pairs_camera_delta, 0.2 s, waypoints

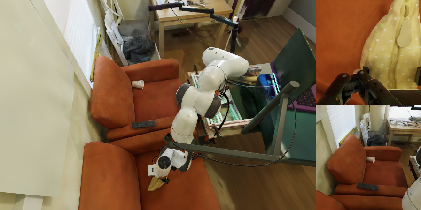R 14 517 1132, -6 60 79, 73 57 -38, 63. Camera 1278, 0 -54 -84

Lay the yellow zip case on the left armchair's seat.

position x=-5 y=+8 z=-5 rotation rx=-0.7 ry=-1.1 rz=-0.4 grip=+25
